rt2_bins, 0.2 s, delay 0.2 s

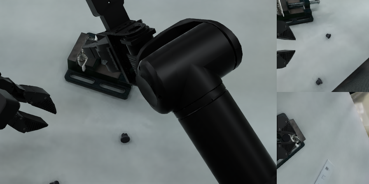R 634 97 97, 53 47 -71, 66 -75 -1, 18. L 464 172 94, 20 -44 -87, -76 49 -42, 24. Camera 165 -36 772, 47 5 -88, 10 -99 0

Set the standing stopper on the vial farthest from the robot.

0 133 128 129 127 128 125 255 128 128 128 130 128 127 199
